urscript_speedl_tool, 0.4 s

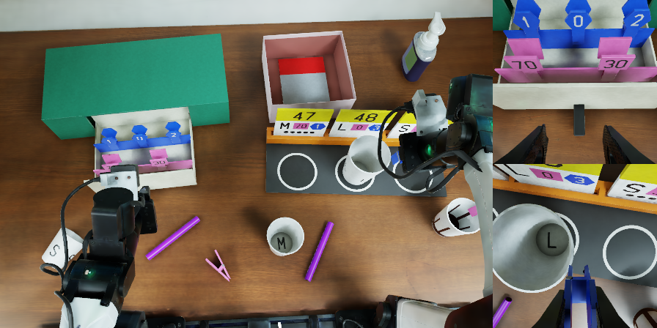R 316 719 297, -8 95 32, 99 3 15, 17. L -211 769 228, -9 67 73, 99 1 12, 36. Camera 897, 1 93 36, 100 -1 0

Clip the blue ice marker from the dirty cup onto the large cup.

speedl(in_tool([0.008, -0.003, 0.012, 0.03, -0.02, 0.03]), a=5) # right
rq_move(227) # right
speedl(in_tool([0.000, 0.000, 0.000, 0.00, 0.00, 0.00]), a=5) # left
rq_move(158) # left
